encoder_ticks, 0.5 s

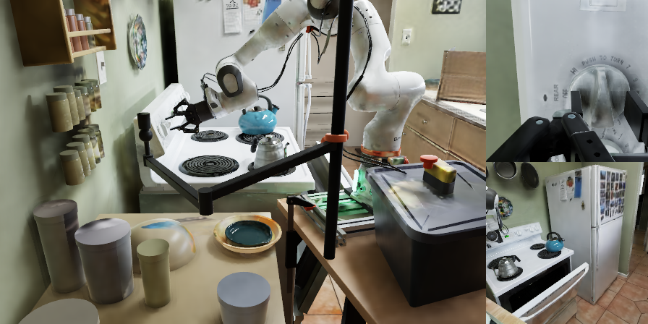R joints 8 34 46 -111 139 157 96, 427 609 194, 24 91 -34, -9 -33 -94, 40. Camera -999 714 559, 90 -24 -35, -26 -97 0
2140,2434,2573,785,3629,3831,3138,40

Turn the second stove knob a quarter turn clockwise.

2047,2340,2624,671,3612,3790,3179,63
